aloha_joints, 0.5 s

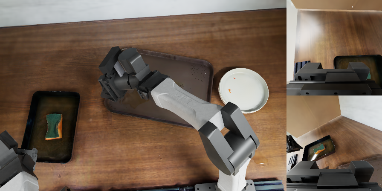R joints 37 113 80 -5 -32 -3, 355 126 127, 23 83 -52, 86 -41 -28, 34. L joints 36 54 31 -38 -19 -42, 149 391 81, 18 53 -83, 98 -15 12, 29. Camera 37 10 884, 36 -1 -93, -8 -100 -2
[0.634, 0.943, 0.546, -0.663, -0.332, -0.731, 0.39, 0.642, 1.969, 1.402, -0.087, -0.552, -0.046, 0.46]

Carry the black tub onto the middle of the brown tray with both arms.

[0.636, 0.943, 0.546, -0.662, -0.337, -0.734, 0.43, 0.808, 2.419, 1.993, -0.166, -0.485, -0.187, 0.41]
